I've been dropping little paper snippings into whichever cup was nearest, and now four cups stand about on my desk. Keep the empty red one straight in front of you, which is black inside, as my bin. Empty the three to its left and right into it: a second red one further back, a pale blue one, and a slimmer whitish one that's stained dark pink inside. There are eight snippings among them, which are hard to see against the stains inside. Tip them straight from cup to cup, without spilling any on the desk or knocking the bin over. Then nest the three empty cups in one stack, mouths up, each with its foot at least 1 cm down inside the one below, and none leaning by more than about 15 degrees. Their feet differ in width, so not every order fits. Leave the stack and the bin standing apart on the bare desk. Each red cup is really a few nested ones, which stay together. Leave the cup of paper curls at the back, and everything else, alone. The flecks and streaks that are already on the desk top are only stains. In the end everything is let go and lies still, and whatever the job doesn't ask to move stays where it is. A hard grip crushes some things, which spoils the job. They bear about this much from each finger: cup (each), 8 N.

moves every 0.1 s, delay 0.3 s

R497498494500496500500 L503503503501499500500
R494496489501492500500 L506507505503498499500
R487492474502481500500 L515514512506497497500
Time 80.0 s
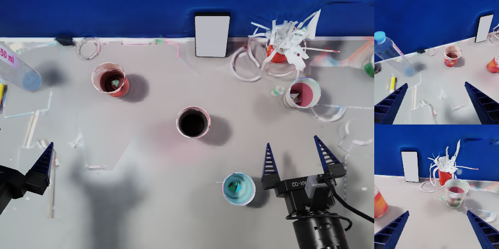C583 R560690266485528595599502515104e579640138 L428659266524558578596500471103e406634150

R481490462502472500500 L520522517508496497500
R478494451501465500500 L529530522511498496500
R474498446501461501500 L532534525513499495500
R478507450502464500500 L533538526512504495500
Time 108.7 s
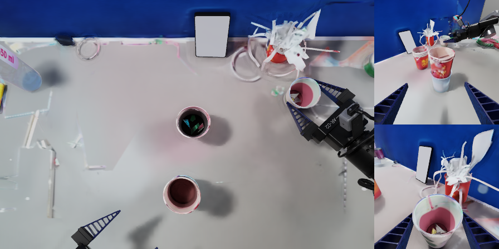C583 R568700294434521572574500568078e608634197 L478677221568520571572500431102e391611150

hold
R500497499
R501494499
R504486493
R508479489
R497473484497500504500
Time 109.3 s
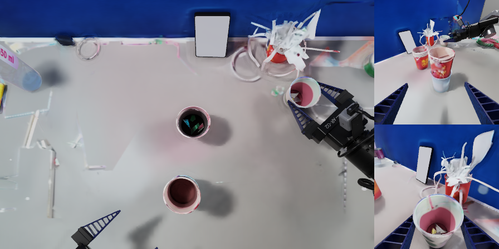C583 R568699294434521572573500568069e609633196 L478677221568520571572500431102e391611150

R485470481494500508500
R463470481490500512500
R448472483488500514500
R436470483487499515500
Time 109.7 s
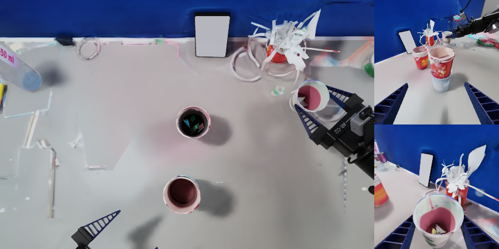C583 R568691290434522572574505567069e615627191 L478677221568520571572500431102e391611150

R436473483485500515500
R441474485487500514500
R446476487488499513500
R462483491492499509500
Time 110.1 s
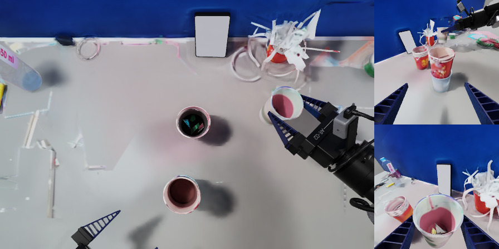C583 R548680284431522569572531562069e619622187 L478677221568520571572500431102e391611150

R475488494496499505500
R490495497498500502500
R496496499
hold
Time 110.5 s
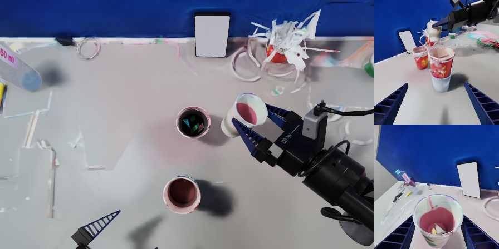C583 R530672279427521565566549557069e619622188 L478677221568520571572500431102e391611150

hold
R495498499497501503500
R492497498494501505500
R481496496489502510500
R473496494484503515500
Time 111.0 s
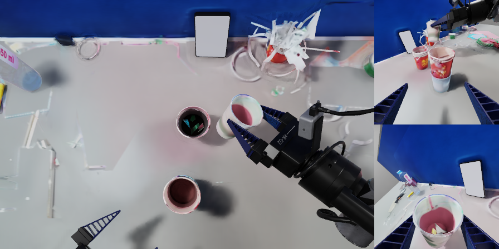C583 R528671279427521565565552555069e619623189 L478677221568520571572500431102e391611150

R463498491479503520500
R460502491475504521500
R459505491474504522500
R460506491475504522500
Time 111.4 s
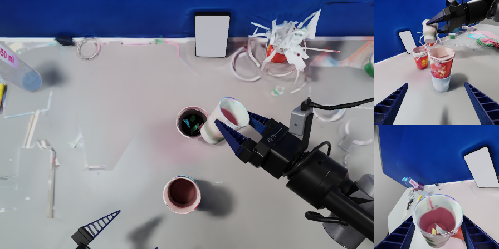C583 R519670277426521564555573540069e616626191 L478677221568520571572500431102e391611150

R470509495474505521500
R479509498473506521500
R492507504474507521500
R501507506474507521500
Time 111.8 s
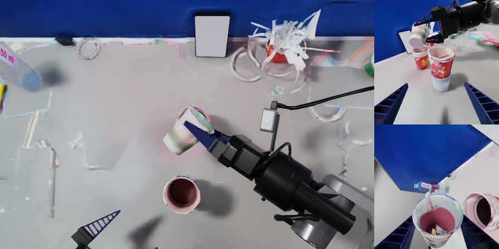C583 R503672273423521561529596504069e609633194 L478677221568520571572500431102e391611150

R508508508474507520500
R510508508474507519500
R509507507477506517500
R509506506480505516500
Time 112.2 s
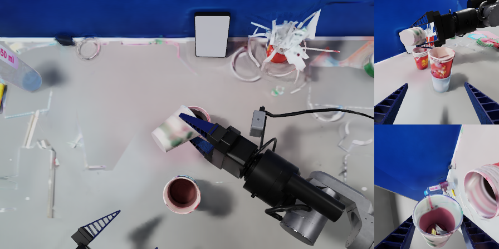C583 R500674274423520560496593464069e606635197 L478677221568520571572500431102e391611150

R507505504486504511500
R505504503492502505500
R502502502497501502500
R502501502
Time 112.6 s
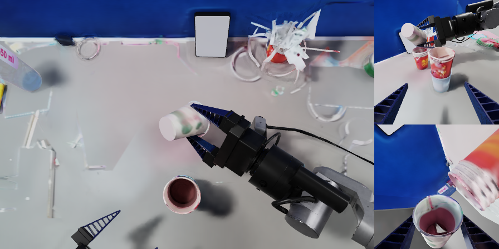C583 R503676277422520560470572437069e608631203 L478677221568520571572500431102e391611150

hold
hold
hold
hold
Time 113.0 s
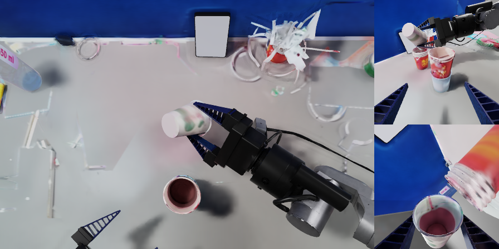C583 R504677277423521560468568434069e608630204 L478677221568520571572500431102e391611150

hold
R500499500503499498500
R498498499506498496500
R495494496513496489500
